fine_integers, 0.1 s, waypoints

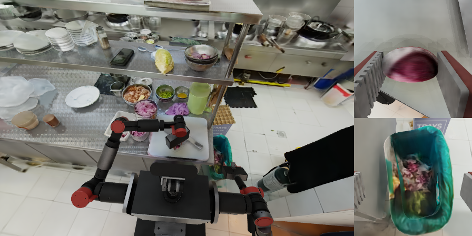R 313 -404 -146, 78 0 -62, 0 -100 0, 70. L 318 -4 61, 0 -1 -100, 62 -78 1, 37. Camera -120 -6 920, 62 2 -79, 7 -100 3
31298,-40353,-14633,-28288,-16,-13660,7000,31816,-390,6101,29584,10279,0,3745

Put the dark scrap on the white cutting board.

31305,-40372,-14664,-28292,-9,-13652,7000,31786,-413,4263,29631,10302,29,3240
